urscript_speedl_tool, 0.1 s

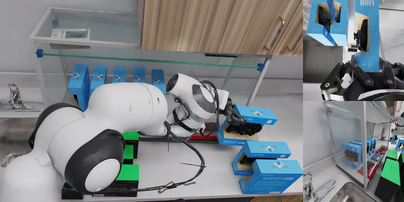R 411 655 602, 87 48 8, -10 3 99, 56. Camera 923, 7 71 70, 100 -10 0

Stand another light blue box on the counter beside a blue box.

speedl(in_tool([0.065, 0.000, 0.129, 0.13, -0.25, 0.07]), a=5)
rq_move(205)
